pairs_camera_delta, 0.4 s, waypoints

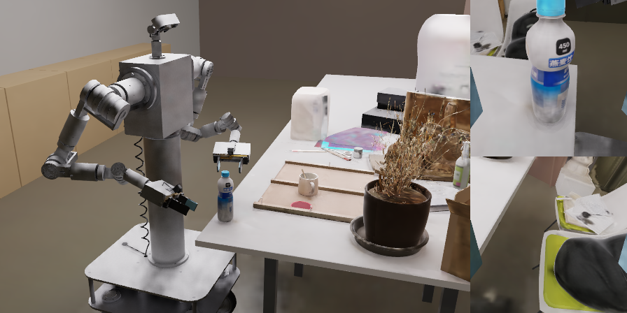R -155 172 1562, 88 45 -17, -21 4 -98, 82. L -25 47 1910, -11 60 -79, -99 -5 10, 82. Camera 878, 0 -94 -34

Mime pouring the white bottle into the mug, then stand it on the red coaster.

R: position x=+1 y=-2 z=+1 | L: position x=-4 y=+34 z=-47 rotation rx=+0.1 ry=-0.3 rz=-0.3
